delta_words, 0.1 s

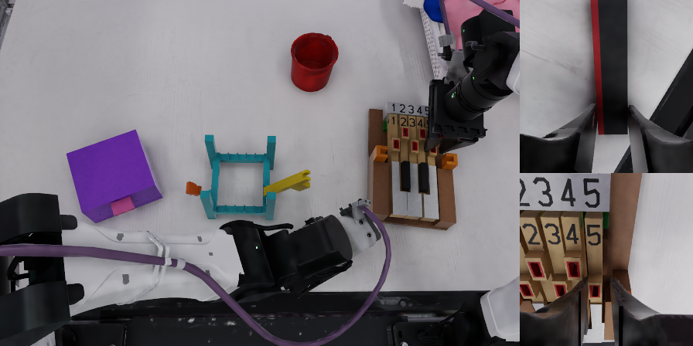R 319 642 338, 1 98 19, 99 1 -11, 21. L 85 681 128, 50 83 26, 47 0 -88, 29. Camera 699, 1 92 40, 100 -1 0

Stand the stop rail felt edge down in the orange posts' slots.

R left 2 up 17 near 2 tipnear 1 tipleft 1 open 7 L left 4 up 9 near 1 tipleft 1 close 29
